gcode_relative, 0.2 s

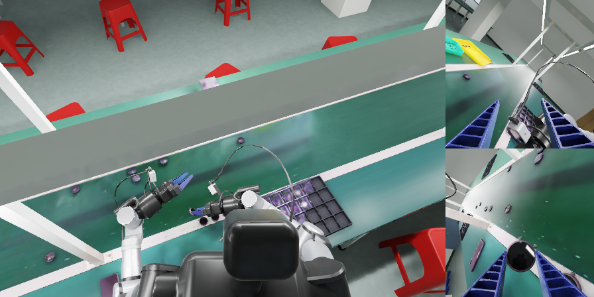R 372 174 110, 9 92 -38, 57 -36 -74, 41. L 456 188 294, 66 -74 11, -58 -41 71, 61. Camera -83 49 1292, 56 0 -83, -1 -100 0

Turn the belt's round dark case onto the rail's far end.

T1 G91 G1 X-12.9 Y7.4 Z-18.8 A-4.4 B-6.0 C4.2 S30.0
T2 G91 G1 X0.1 Y0.7 Z1.0 A-0.3 B0.0 C0.1 S62.3
